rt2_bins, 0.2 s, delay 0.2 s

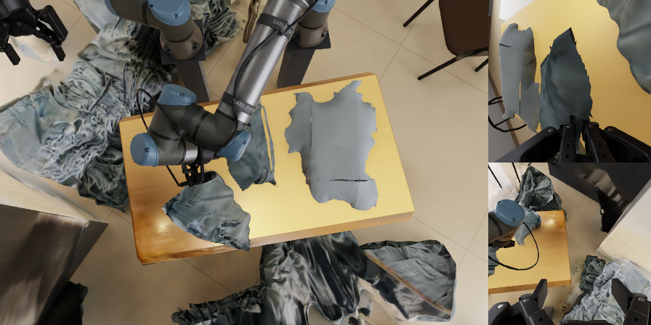R 301 -456 1041, 48 -2 -88, -1 -100 2, 88. L 465 -85 716, -6 63 -77, 6 -77 -64, 10. Camera 666 -75 1666, -17 2 -98, 11 99 0

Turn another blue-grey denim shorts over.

0 128 128 128 128 128 128 0 128 126 127 131 128 128 255
